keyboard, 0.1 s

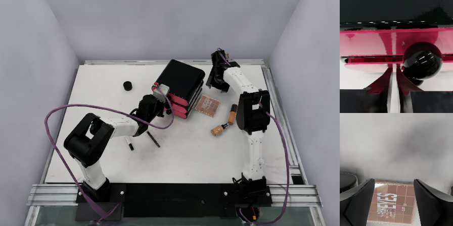R 231 891 684, 16 87 46, 91 5 -40, 56. L -44 861 567, 43 39 82, 88 2 -47, 8. Camera 959, -1 86 51, 100 2 0

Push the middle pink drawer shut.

R> x1 L> x1
